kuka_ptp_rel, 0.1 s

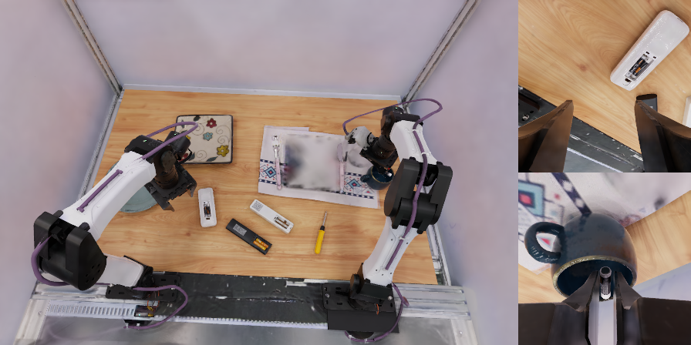R joints -10 118 95 -60 0 -65, 391 -410 70, 10 -4 -99, 82 -57 10, 9. L joints -21 83 69 -72 -9 -66, 224 213 136, 11 12 -99, 71 -70 0, 58. Camera -106 -17 937, 47 1 -88, 4 -100 1

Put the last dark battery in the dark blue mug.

R: PTP_REL {A1 0.00, A2 0.11, A3 -0.16, A4 0.23, A5 0.00, A6 0.01}
R: GRIP(0.0)
L: GRIP(58.0)
